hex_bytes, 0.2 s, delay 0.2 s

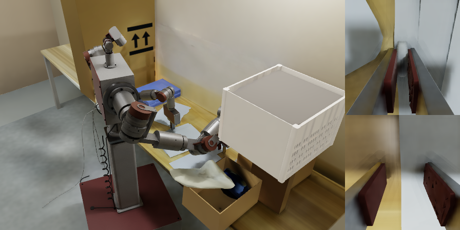R 312 1291 1501, 11 99 3, -57 3 82, 35. L 1 1290 1736, 6 100 4, 50 0 -87, 8. Camera 1308, 0 56 83, 100 0 0

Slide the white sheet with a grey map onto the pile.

7FC7FF8007FD7F9807FFF800800800800800800FFF
